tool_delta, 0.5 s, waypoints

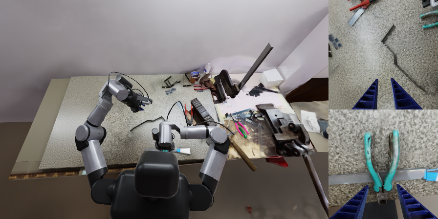R 13 1012 242, 0 100 0, 100 0 -7, 55. L -130 846 483, 43 90 12, -17 21 -96, 26. Camera 1046, 1 87 49, 100 -1 0

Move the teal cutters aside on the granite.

R498500514500500500499 L500500500500500500499
